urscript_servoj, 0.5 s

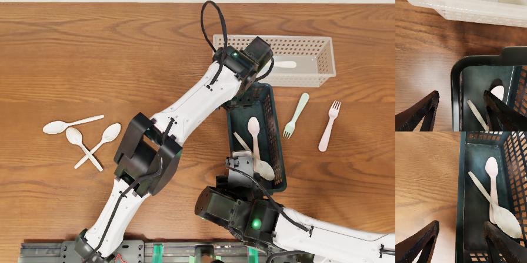R joints 70 71 34 -33 41 57, 188 -71 92, 69 1 -72, 6 -100 5, 51. L joints -42 134 122 -69 -4 -44, 381 -63 84, 16 -4 -99, 6 -100 5, 52. Camera 25 31 888, 32 -1 -95, 0 -100 1
servoj([1.2261, 1.2408, 0.5945, -0.5724, 0.7089, 0.9889]) # right
rq_move(111) # right
servoj([-0.7309, 2.3453, 2.1332, -1.1965, -0.0617, -0.7694]) # left
rq_move(109) # left

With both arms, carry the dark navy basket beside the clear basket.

servoj([1.2048, 1.2589, 0.5820, -0.5589, 0.6814, 0.9696]) # right
rq_move(109) # right
servoj([-0.7277, 2.3482, 2.0946, -1.1892, -0.0571, -0.7734]) # left
